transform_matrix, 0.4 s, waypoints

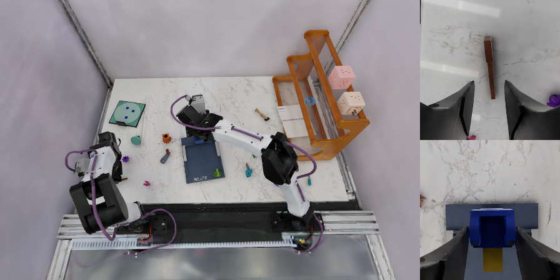R 370 83 123, 72 11 -69, 15 -99 -1, 50. L 179 432 48, -11 48 -87, 98 22 0, 33. Camera -167 28 953, 50 0 -87, -1 -100 -1
right matrix: 0.681 0.153 0.716 0.370 0.102 -0.988 0.115 0.083 0.726 -0.005 -0.688 0.123; gripper: 0.050
left matrix: -0.187 0.976 -0.109 0.179 0.851 0.216 0.479 0.432 0.492 -0.003 -0.871 0.048; gripper: 0.033

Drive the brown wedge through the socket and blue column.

right matrix: 0.681 0.158 0.715 0.371 0.103 -0.987 0.119 0.083 0.725 -0.007 -0.689 0.121; gripper: 0.051
left matrix: -0.191 0.975 -0.109 0.178 0.860 0.220 0.461 0.433 0.474 -0.006 -0.881 0.048
